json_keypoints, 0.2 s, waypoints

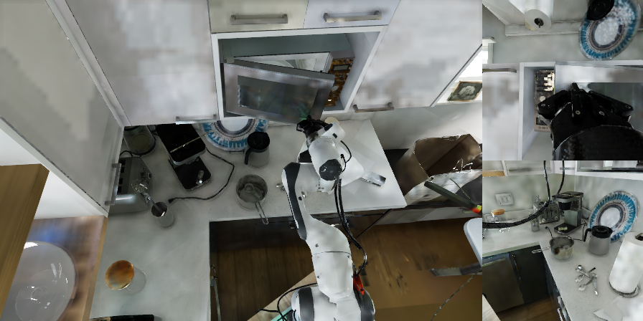R 591 -309 596, 78 -49 -37, 54 84 1, 0. Camera 115 309 1439, 45 -28 -85, -53 -85 0
{"arm": {"points": [497.2, -250.1, 640.7, 585.9, -317.9, 595.6, 596.7, -301.0, 595.8]}}

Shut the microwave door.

{"arm": {"points": [547.6, -282.5, 650.4, 637.0, -349.6, 605.7, 647.6, -332.5, 605.7]}}
